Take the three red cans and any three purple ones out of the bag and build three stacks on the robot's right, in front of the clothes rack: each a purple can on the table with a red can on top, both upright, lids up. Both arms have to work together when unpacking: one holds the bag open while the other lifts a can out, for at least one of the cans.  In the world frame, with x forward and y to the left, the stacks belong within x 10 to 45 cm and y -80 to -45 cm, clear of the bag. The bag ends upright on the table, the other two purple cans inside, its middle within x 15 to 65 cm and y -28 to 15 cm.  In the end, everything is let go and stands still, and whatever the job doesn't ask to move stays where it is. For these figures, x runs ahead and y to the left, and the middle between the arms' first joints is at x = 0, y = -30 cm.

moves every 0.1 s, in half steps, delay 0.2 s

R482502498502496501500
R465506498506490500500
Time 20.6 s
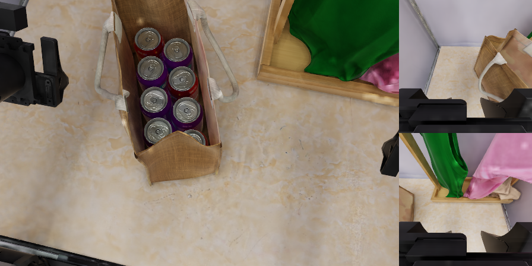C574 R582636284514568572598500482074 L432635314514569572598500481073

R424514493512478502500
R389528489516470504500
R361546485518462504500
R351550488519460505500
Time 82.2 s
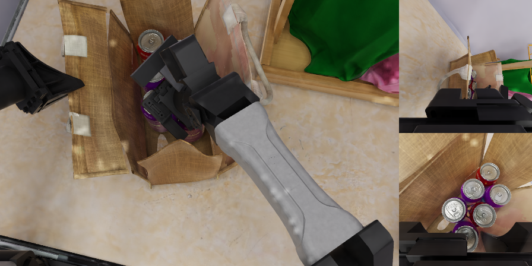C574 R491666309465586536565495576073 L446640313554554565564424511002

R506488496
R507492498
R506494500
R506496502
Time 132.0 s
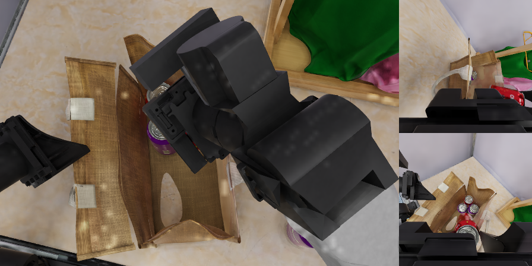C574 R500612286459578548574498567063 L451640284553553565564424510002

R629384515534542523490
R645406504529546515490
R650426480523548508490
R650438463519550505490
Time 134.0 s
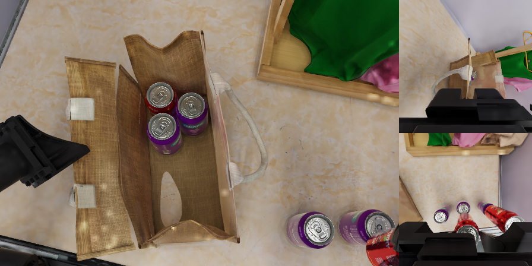C574 R577634248513597521596492473063 L451640284554553565564424510002

R509476546534494493490
R508476543532494495490
R508476541532496495490
R507476539532494495490
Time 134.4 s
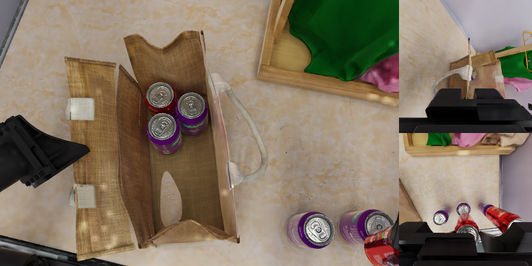C574 R577636249514597521596492473063 L451640284554553565564424510002

R505476538530494494490
R505478532527496495490
R503484527520498497490
R503492522513498498490
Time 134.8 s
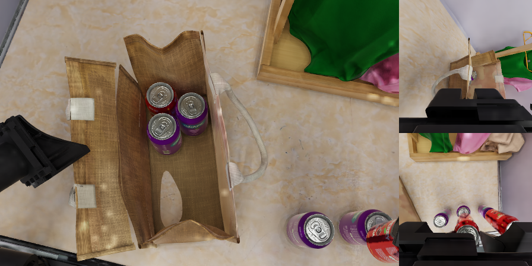C574 R578635250515595526596493474063 L451640284554553565564424510002

R503498516506498500490
R501500509
hold
hold
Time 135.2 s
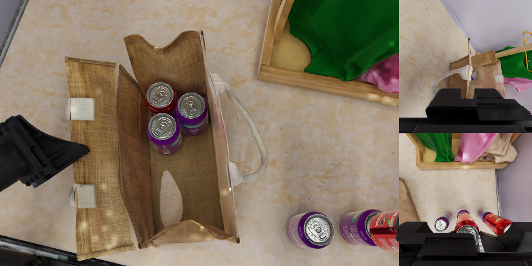C574 R579633253516592535596493475063 L451640284554553565564424510002

hold
hold
hold
R499512502
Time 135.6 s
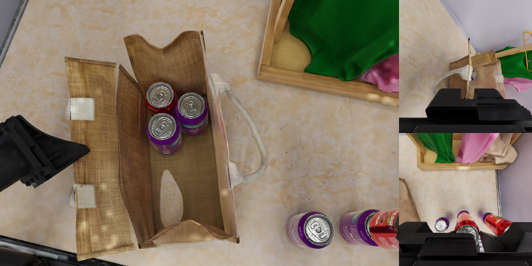C574 R579632254515592535597493475063 L451640284554553565564424510002

R498522506
R498526506
R500520506
R499508508
R498504506
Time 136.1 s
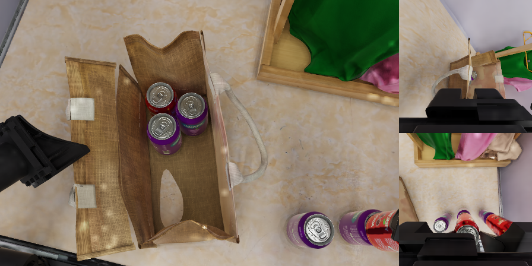C574 R579636253515593533597493475063 L451640284554553565564424510002

R499504504504500499514
R499504504504500499512
R499504504503500499511
R499504502
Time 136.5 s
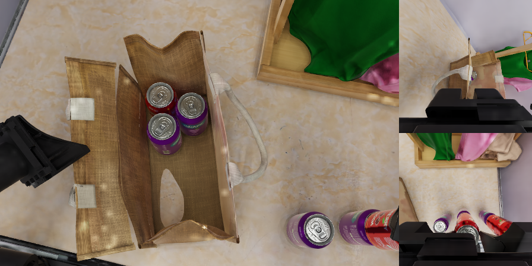C574 R579636254515593534597494475063 L451640284554553565564424510002

R497506497
R498506493
R498506493
R499504496
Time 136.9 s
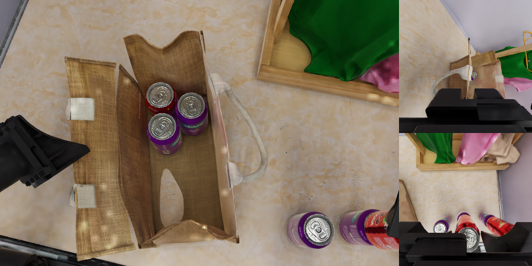C574 R579636255516592537597494475074 L451640284554553565564424510002

R498482495502500501500
R499462497508500503500
R494418500518494504500
R486378503528490504500
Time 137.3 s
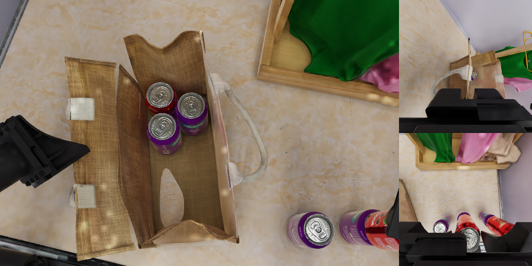C574 R579636255515592536597494475074 L451640284554553565564424510002

R449382518526472505500
R411412527515456505500
R369456537498438506500
R350484549490430505500
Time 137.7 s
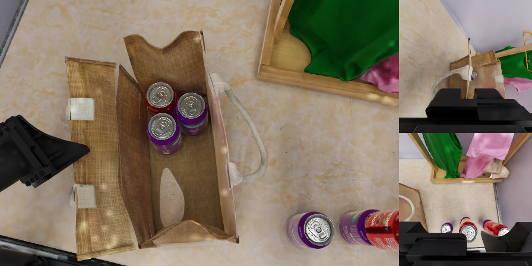C574 R576619259513584552598497480074 L451640284554553565564424510002

R347494557489432502500
R349492558493436502500
R350486560501442503500
R351486563505444504500
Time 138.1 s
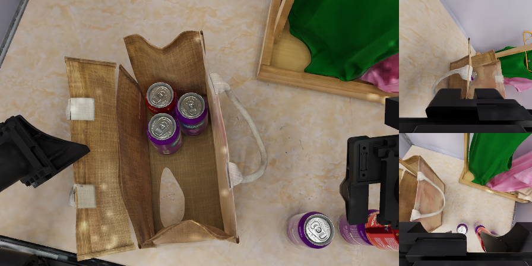C574 R551616268492585552599499517074 L451640284554553565564424510002

R349490568509450505500
R347492576512454507500
R342494576517460511500
R338492575520466514500
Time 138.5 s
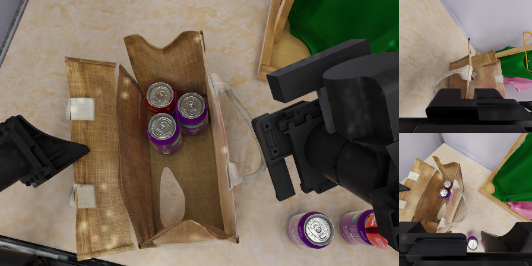C574 R530615276478584549591500542074 L451640284554553565564424510002

R336490570525474518500
R330488568528480521500
R343506562527486520500
R356520562525494520500
